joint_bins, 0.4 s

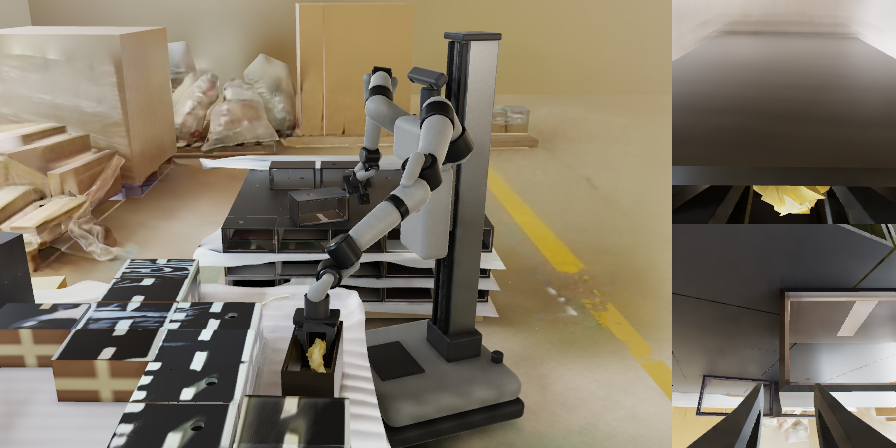R joints -36 112 -104 -106 -27 31 -6, -3 -602 95, 1 -60 -80, 100 2 0, 31. L joints -56 46 -61 -43 -28 -33 -55, 475 442 83, 3 7 -100, -91 40 0, 42. Camera 852 1648 851, -31 -89 -34, -94 33 0

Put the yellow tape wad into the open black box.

128 128 128 128 128 128 128 89 128 127 129 129 127 127 127 156
